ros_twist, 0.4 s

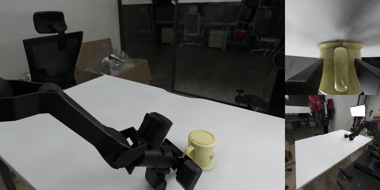R 541 -344 40, 76 -40 -51, 46 89 0, 42. Camera 98 -471 451, 77 48 -42, 52 -85 -2

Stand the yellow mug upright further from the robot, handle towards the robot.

twist: {linear: {x: -0.003, y: 0.001, z: -0.004}, angular: {x: 0.00, y: 0.00, z: 0.00}}
gripper: {position: 0.042}
